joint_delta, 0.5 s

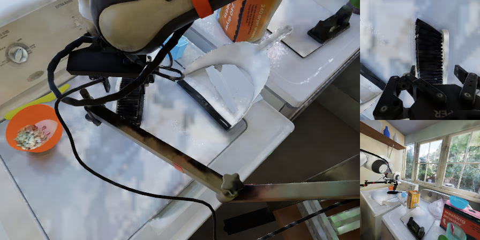R joints 35 47 25 -78 -14 121 78, 600 -416 50, 6 11 -99, 95 -33 2, 82. Camera 566 -62 533, -13 -44 -89, -96 28 0

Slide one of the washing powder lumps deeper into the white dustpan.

R501368456340492532711475
